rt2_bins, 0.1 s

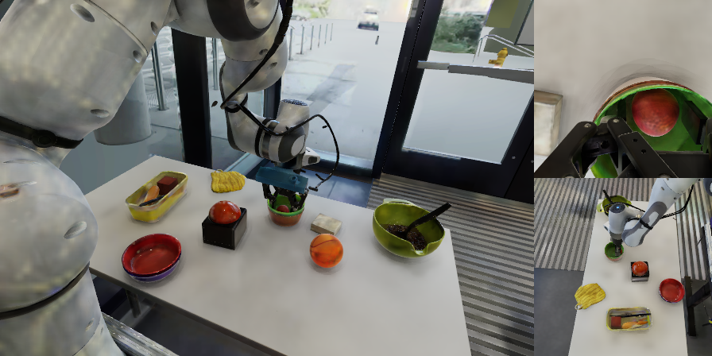R 603 -92 44, 0 3 -100, -2 100 3, 55. Camera -116 -325 599, 80 32 -50, 39 -92 3

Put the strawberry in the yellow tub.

0 128 128 128 128 128 128 210
